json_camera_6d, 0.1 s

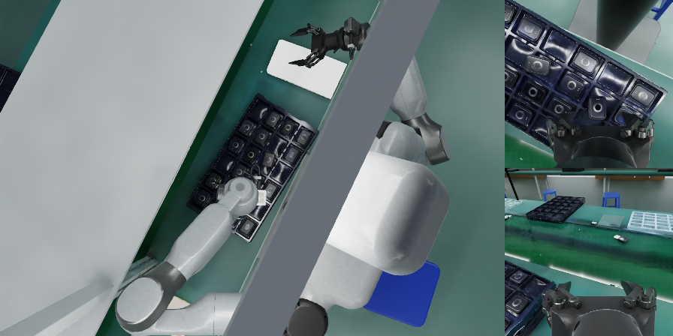R 122 -377 1308, -82 0 58, 7 -99 10, 89. L -40 96 1339, 0 7 100, -2 100 -7, 89. Camera 1480, 0 -7 -100
{"right": {"position": [0.122, -0.377, 1.308], "rotation": [-0.573, -0.122, -0.810, 0.067, -0.992, 0.102], "gripper": 0.089}, "left": {"position": [-0.040, 0.096, 1.339], "rotation": [1.000, 0.023, -0.005, -0.024, 0.997, -0.067], "gripper": 0.089}}

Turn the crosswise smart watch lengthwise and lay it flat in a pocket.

{"right": {"position": [0.122, -0.377, 1.308], "rotation": [-0.573, -0.122, -0.810, 0.067, -0.992, 0.102], "gripper": 0.089}, "left": {"position": [-0.037, 0.093, 1.339], "rotation": [0.999, 0.036, -0.002, -0.036, 0.997, -0.065], "gripper": 0.089}}
